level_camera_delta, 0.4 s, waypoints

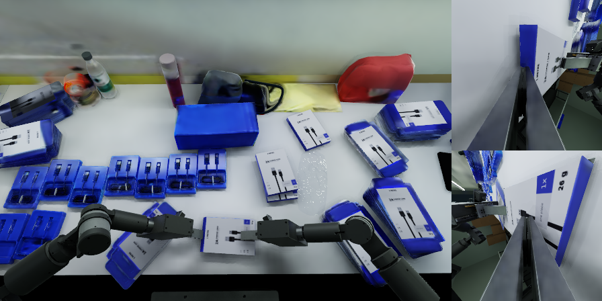R 60 763 115, -84 54 5, 54 84 -3, 0. L -83 778 122, 74 68 -3, 68 -74 -3, 0. Camera 800, 0 89 47, 100 0 0

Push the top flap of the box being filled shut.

R499500498499500499500 L504500501500500498500
